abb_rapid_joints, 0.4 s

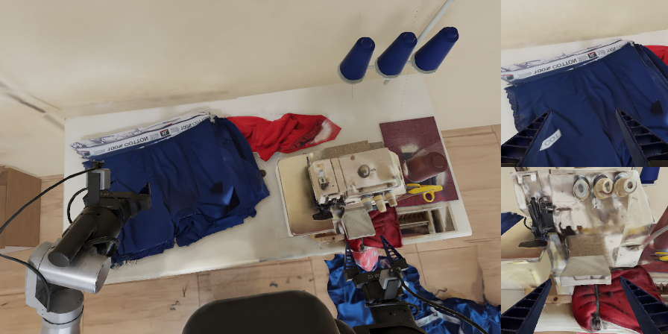R joints 59 -19 -3 -115 15 -29 -55, 182 -338 84, 97 4 -25, 4 -100 0, 94. L joints -4 36 6 -138 34 81 73, 405 248 178, 71 -17 -68, -18 -98 6, 86. Camera 189 -27 978, 26 -4 -96, -14 -99 0
T_ROB_R: MoveAbsJ [58.7,-19.4,-2.6,-115.1,15.3,-28.9,-55.2], vmax, fine, tool0;
T_ROB_R: g_MoveTo 94.1;
T_ROB_L: MoveAbsJ [-3.6,35.7,6.1,-138.5,34.4,81.2,72.8], vmax, fine, tool0;
T_ROB_L: g_MoveTo 86.3;

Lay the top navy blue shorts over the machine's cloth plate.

T_ROB_R: MoveAbsJ [62.5,-20.8,-4.3,-116.7,14.3,-31.3,-54.1], vmax, fine, tool0;
T_ROB_R: g_MoveTo 94.8;
T_ROB_L: MoveAbsJ [-11.3,33.7,1.2,-134.9,30.4,86.3,68.3], vmax, fine, tool0;
T_ROB_L: g_MoveTo 85.3;
